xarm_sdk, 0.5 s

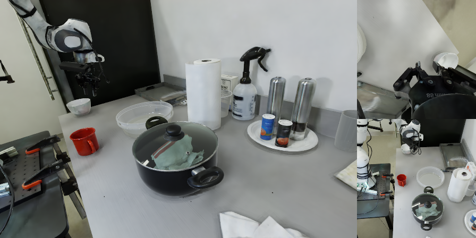R 421 353 144, -10 16 -98, -62 76 19, 47. Camera 256 -669 390, 52 74 -44, 79 -61 -9
arm.set_servo_cartesian([420.6, 352.9, 144.3, 169.0, 1.3, -140.9])
arm.set_gripper_position(446)

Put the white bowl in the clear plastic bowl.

arm.set_servo_cartesian([413.4, 447.2, 129.5, 168.2, -0.1, -139.7])
arm.set_gripper_position(453)
